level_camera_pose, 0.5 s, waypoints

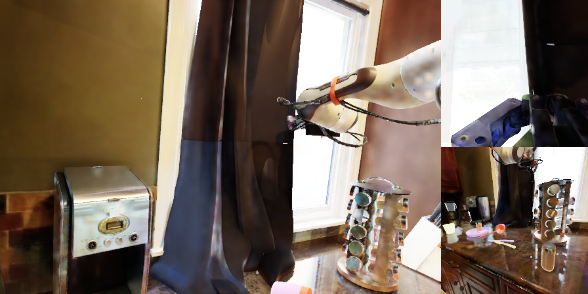R 289 10 1078, -28 48 83, -95 0 -32, 6. Camera 517, 1 10 100, 100 -9 0
R572503520472548583405500468006

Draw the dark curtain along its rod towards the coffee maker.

R556503507468549581407500464000
